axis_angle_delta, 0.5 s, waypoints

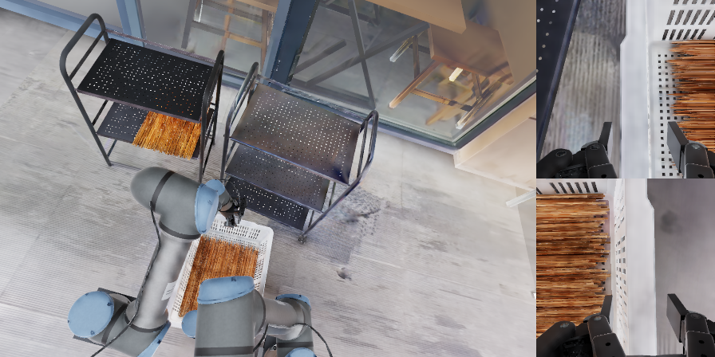R 49 -30 151, 1 -21 -98, -100 -6 1, 48. L 525 3 150, 3 -40 -91, -100 -7 0, 48. Camera 3 3 1496, 51 -6 -86, 23 -95 20

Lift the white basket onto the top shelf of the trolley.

right position: 0.2 0.0 -2.4; rotation: 0.83 -0.37 -0.42 0.1; gripper: 4.8
left position: 0.0 0.0 -2.2; rotation: -0.87 -0.04 0.49 0.1; gripper: 4.8
